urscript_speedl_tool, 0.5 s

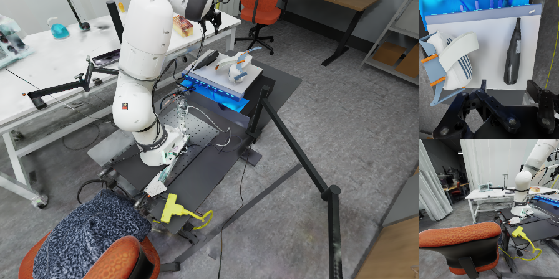R 9 489 1058, 17 99 0, -79 13 60, 74. Camera 810, 0 80 60, 100 -1 0

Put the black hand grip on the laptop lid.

speedl(in_tool([0.000, 0.001, -0.001, 0.00, 0.00, 0.00]), a=5)
rq_move(39)
